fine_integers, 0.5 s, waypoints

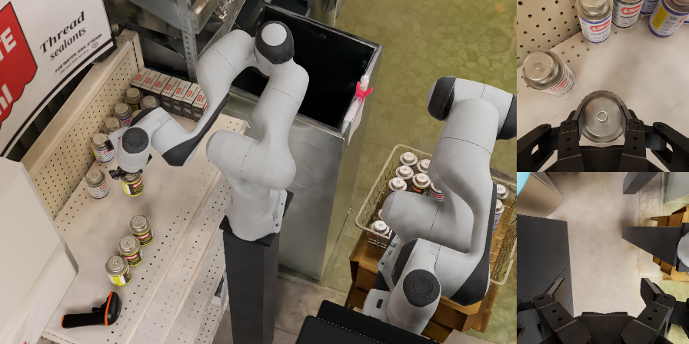R -331 -242 309, 1 1 -100, 100 -1 1, 85. L -44 637 128, 21 34 -92, 85 -53 0, 40. Camera -913 -152 1762, 52 21 -83, 38 -92 0
-33146,-24246,30912,22259,22103,258,8494,-4386,63659,12829,-25331,-13942,-5278,4016

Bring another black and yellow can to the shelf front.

-33148,-24247,30913,22259,22104,258,8500,-9044,57269,13195,-28422,-8392,-6071,2555
